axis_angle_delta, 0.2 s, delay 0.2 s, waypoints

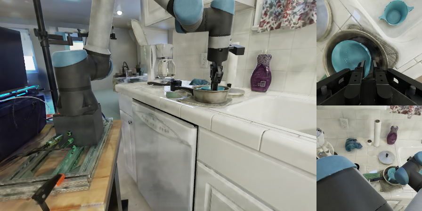R 559 -41 78, 8 19 -98, -26 -94 -21, 15. Camera 232 -642 184, 14 95 -28, 99 -15 -2

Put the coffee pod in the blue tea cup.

position: 0.0 -0.2 5.6; rotation: -0.51 -0.25 -0.82 1.0; gripper: 5.0
